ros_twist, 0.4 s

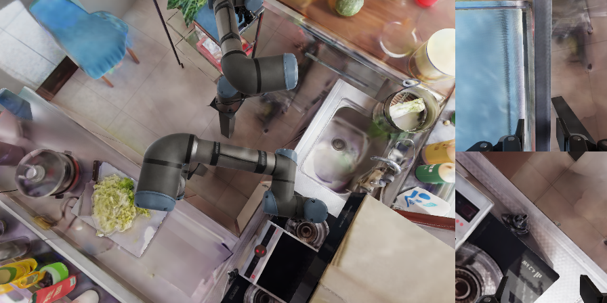R 551 -113 912, 0 0 -100, -70 71 0, 72. L -128 554 899, 0 0 -100, 98 -20 0, 35. Camera 281 -199 1888, -9 13 -99, 83 56 0

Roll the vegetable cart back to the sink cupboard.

right_twist: {linear: {x: 0.000, y: 0.000, z: 0.000}, angular: {x: 0.00, y: 0.00, z: 0.00}}
right_gripper: {position: 0.072}
left_twist: {linear: {x: 0.001, y: 0.002, z: -0.022}, angular: {x: 0.00, y: 0.00, z: -0.01}}
left_gripper: {position: 0.034}
